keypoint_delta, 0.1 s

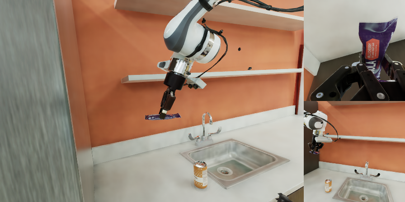R 31 135 568, -39 92 0, 4 1 -100, 35. Camera 591, -1 13 99, 100 6 0

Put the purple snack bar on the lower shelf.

R515446514508501484497499553
